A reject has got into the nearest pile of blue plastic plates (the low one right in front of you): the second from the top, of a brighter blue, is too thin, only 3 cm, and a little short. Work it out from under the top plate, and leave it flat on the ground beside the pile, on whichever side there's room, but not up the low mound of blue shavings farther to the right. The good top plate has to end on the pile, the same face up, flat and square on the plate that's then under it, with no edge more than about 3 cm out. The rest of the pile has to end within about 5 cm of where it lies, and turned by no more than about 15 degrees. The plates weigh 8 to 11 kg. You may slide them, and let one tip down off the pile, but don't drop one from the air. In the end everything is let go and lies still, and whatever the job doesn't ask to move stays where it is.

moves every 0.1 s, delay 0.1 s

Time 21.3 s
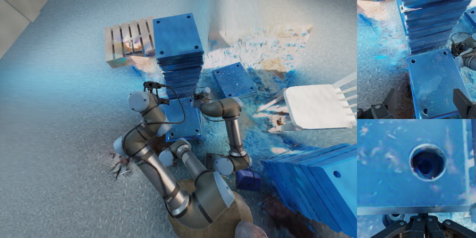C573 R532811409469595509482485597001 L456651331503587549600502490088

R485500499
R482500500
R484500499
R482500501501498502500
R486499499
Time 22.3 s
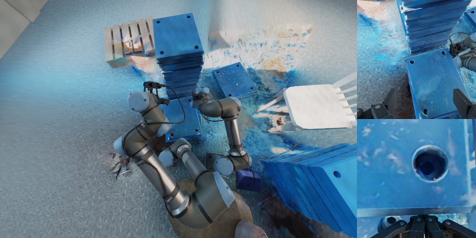C573 R529811410468594511480482596001 L456651331503587549600502490088

R485499500500498502500
R483498501501497502500
R482497501501497502500
R482496501501498503500
R487496499
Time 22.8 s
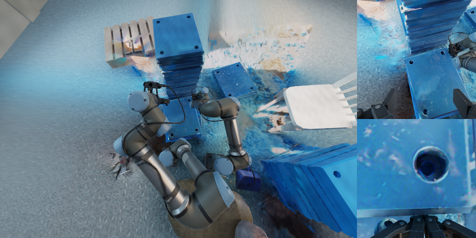C573 R528811410468594511478482596001 L456651331503587549600502490088

R485496501500498503500
R488497501
R486497501
R488499501
R500500500500500500500
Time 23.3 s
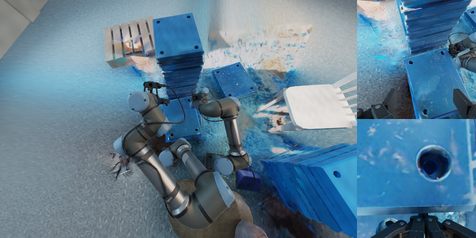C573 R527811410468594511478482596001 L456651331503587549600502490088

R500500500
R497499502
R498499502
hold
hold
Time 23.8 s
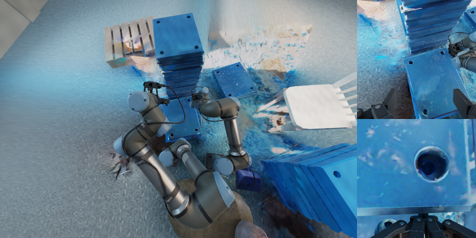C573 R527811410468594511478482596001 L456651331503587549600502490088

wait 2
R499501499499501501500
R498501499498502502500
R497502498498501502500
R496503498
R495503498
R494503498
R493503498501499501500
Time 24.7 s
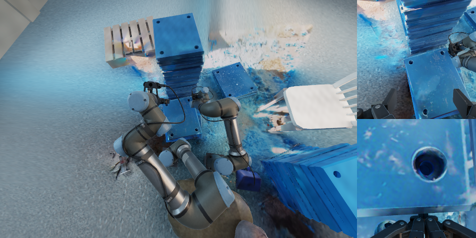C573 R527811410467594510480483596001 L456651331503587549600502490088

R492503499
R491503499
R488504499501497501500
R488504499501497501500
R485504498501497501500
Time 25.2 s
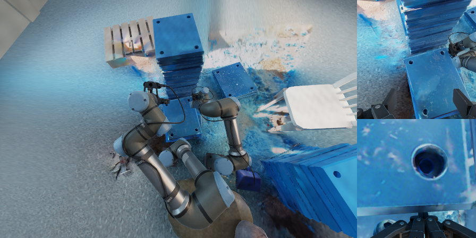C573 R527811411467594511480482596001 L456651331503587549600502490088

R484503500501497502500
R482502499501497502500
R483502499501497502500
R485500497501497501500
R482500499502497502500
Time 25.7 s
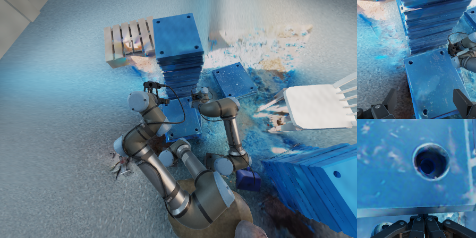C573 R526812411467594511478481596001 L456651331503587549600502490088

R483499498501497502500
R482499499501497502500
R484499497500497502500
R482498498501497502500
R483498498501497502500
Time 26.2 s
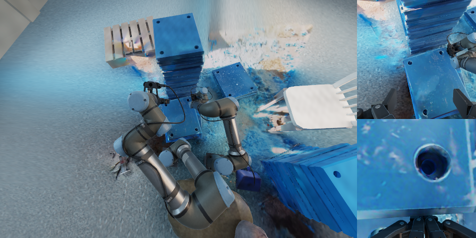C573 R524813411467593512477480595001 L456651331503587549600502490088

R480497499502497502500
R484498498501497502500
R481497499501497502500
R484498498501497502500
R480497499501496503500
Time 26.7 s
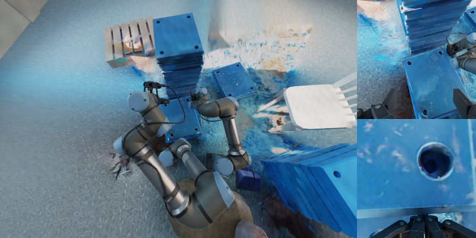C573 R522812412467593513476479595001 L456651331503587549600502490088

R484498499501497502500
R481497500502497503500
R484498499501498502500
R481496500502497503500
R485498498501497502500
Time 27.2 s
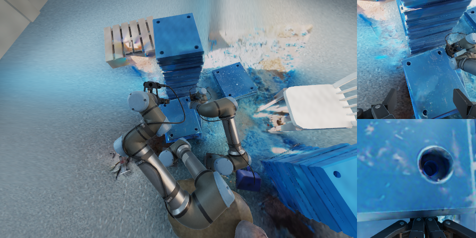C573 R520812412465593513475477594001 L456651331503587549600502490088

R484498498501497501500
R483498498501497502500
R484498498501497502500
R481497499501497502500
R483498498501497502500
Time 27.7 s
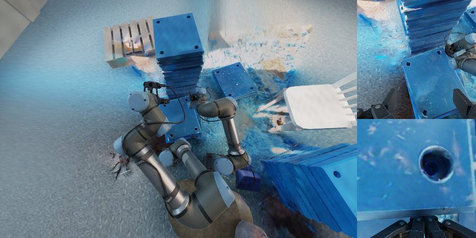C573 R519812412465593514474476594001 L456651331503587549600502490088

R482497499501497502500
R482498498501497502500
R480496499502497502500
R500500500500500500500
R500500500
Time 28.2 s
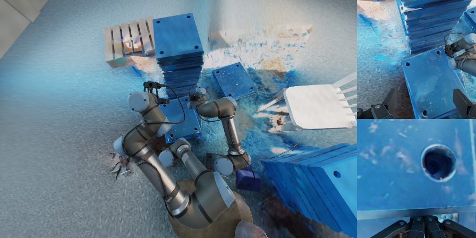C573 R518812412465593514473476593001 L456651331503587549600502490088

R506501499
R504501500
R501500500
R499500499498501500500
R499501498
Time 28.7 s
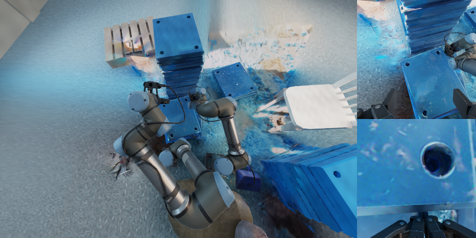C573 R518812412465593514473476593001 L456651331503587549600502490088

R498500499499500500500
R497500499
R496500499
R496501499501499501500
R497501500
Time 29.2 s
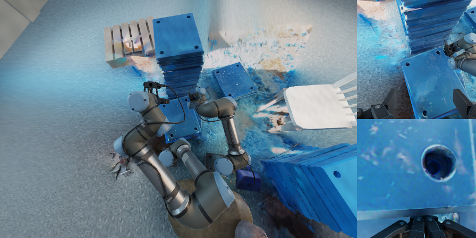C573 R517812412465593513474477594001 L456651331503587549600502490088

R497501500
R496502499
R495502499500499500500
R494502499
R493501498501498500500
R492500498
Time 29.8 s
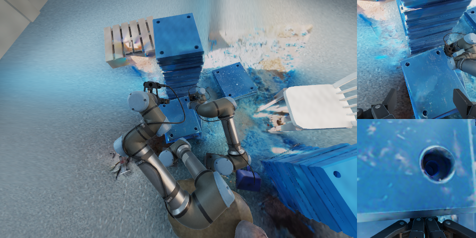C573 R517812412465593514473476593001 L456651331503587549600502490088

R491500498
R490499498
R490499498500498502500
R489498498500498502500
R488498498501497502500
R488498498
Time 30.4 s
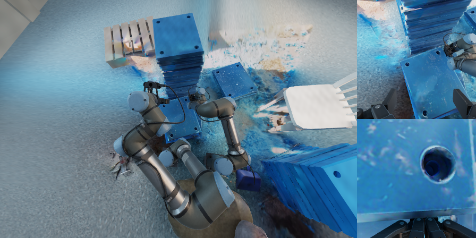C573 R517812413465593514472475593001 L456651331503587549600502490088

R487498498501497502500
R487499498
R487499498
R486499498
R487499497
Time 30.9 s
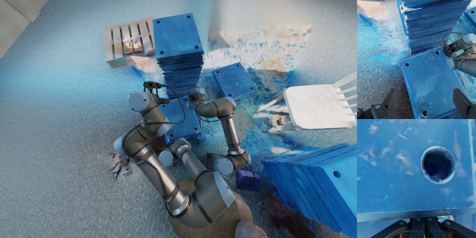C573 R515812413464592515471474592001 L456651331503587549600502490088

R487499497501498501500
R486499497
R484499497501497501500
R484498497501497502500
R485498496500497502500
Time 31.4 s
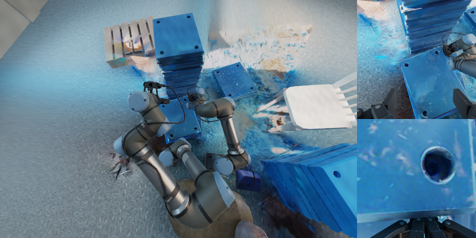C573 R514812413465592516471473592001 L456651331503587549600502490088

R483499496500497502500
R483499496500497501500
R481499496500497502500
R484499496500497502500
R483499495500497502500
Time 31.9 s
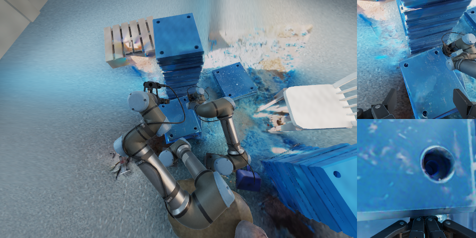C573 R513812414464592516470473591001 L456651331503587549600502490088

R483499495500497502500
R482499495500497502500
R483500495499497501500
R480499496500496502500
R483499496499497502500
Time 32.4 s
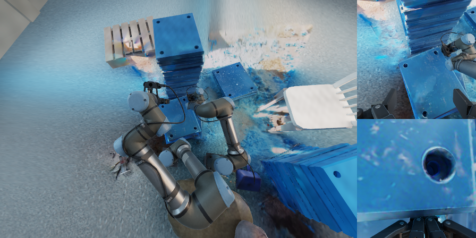C573 R512812413464592515469473591001 L456651331503587549600502490088

R480499496499496502500
R486499496
R486498496
R485497496
R484496496500498502500
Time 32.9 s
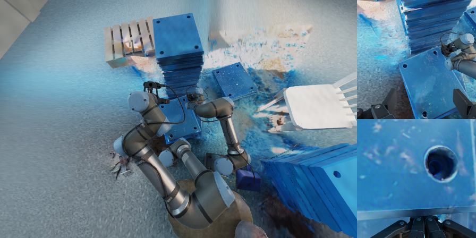C573 R511812413464592514467473591001 L456651331503587549600502490088

R500500500500500500500
R500500500
R503501501
hold
hold
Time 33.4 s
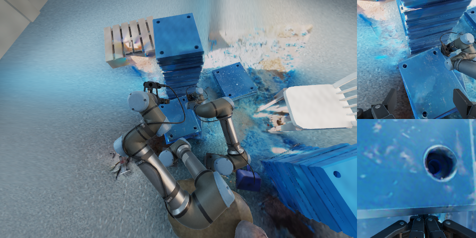C573 R510812414464592514467473591001 L456651331503587549600502490088

R501501499
R500501498500501502500
R499501498
R498501497
R498501498
R497501498
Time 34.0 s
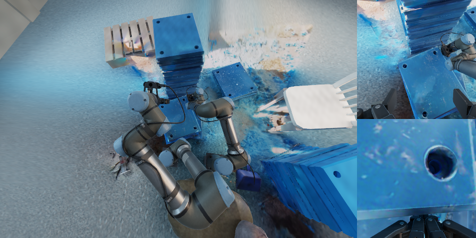C573 R510812413462591515469473591001 L456651331503587549600502490088

R497501499
R497501500
R496501499500499500500
R495501499
R494500499
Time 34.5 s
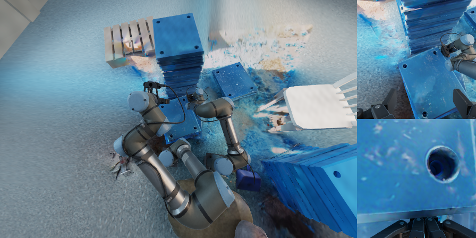C573 R510812413463592515469472591001 L456651331503587549600502490088

R493500499500498500500
R492500499
R492499499
R491499499
R490498498
R489498499
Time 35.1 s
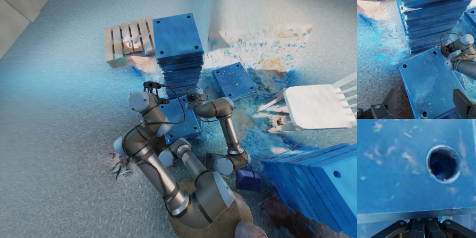C573 R510813413463592515468473591001 L456651331503587549600502490088

R488497498500498501500
R488496498
R489495498500497501500
R490495498
R489493498
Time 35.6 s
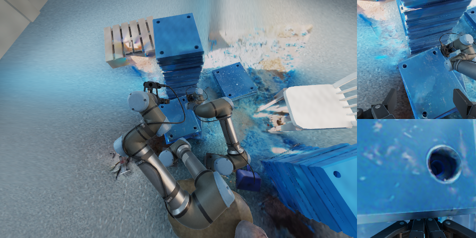C573 R509813413464592514467473590001 L456651331503587549600502490088

R489494498
R489494498
R489496499
R489496499
R500500500500500500500
hold
R500500501
hold
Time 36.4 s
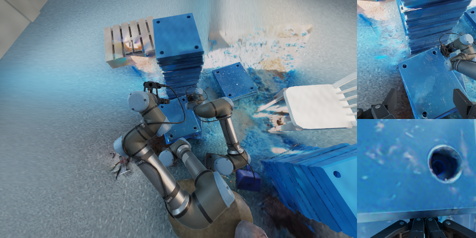C573 R509813413464592514467473590001 L456651331503587549600502490088

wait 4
R505494502
R511488503
R519477492498500500500
R523471480496500499500
R528465465494500499500
R530463460493501498500
R523471467494501499500
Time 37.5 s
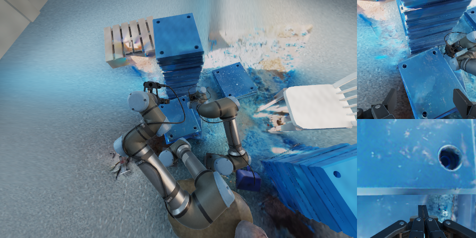C573 R519803405465593509466479592001 L456651331503587549600502490088

R514482479496501499500
R508491488
R508490488498500500500
R508490488
R508490488498500500500
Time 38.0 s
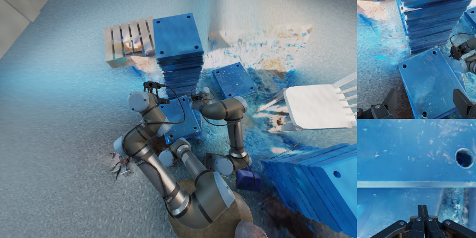C573 R525796396466594503467485593001 L456651331503587549600502490088

R508490487
R506491490498500500500
R505494488
R505497487498500500500
R505497485
